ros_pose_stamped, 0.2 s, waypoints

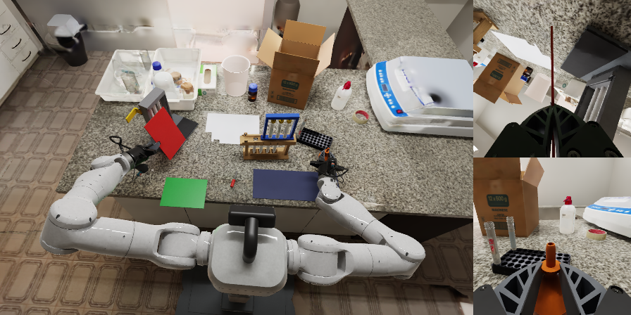R 526 -355 93, 98 -13 -12, -13 -99 0, 17. L 451 414 178, 81 -42 -40, 22 86 -47, 3. Camera -166 30 1079, 54 3 -84, 8 -100 1
right_pose: {position: {x: 0.5261, y: -0.3548, z: 0.0926}, orientation: {x: 0.748, y: -0.051, z: 0.661, w: 0.044}}
right_gripper: {position: 0.0170}
left_pose: {position: {x: 0.4509, y: 0.4137, z: 0.1775}, orientation: {x: -0.024, y: 0.836, z: -0.266, w: 0.479}}
left_gripper: {position: 0.0030}

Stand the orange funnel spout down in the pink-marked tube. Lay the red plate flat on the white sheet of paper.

right_pose: {position: {x: 0.5262, y: -0.3548, z: 0.0928}, orientation: {x: 0.748, y: -0.051, z: 0.661, w: 0.044}}
right_gripper: {position: 0.0000}
left_pose: {position: {x: 0.4736, y: 0.3851, z: 0.1807}, orientation: {x: -0.068, y: 0.838, z: -0.294, w: 0.455}}
left_gripper: {position: 0.0000}
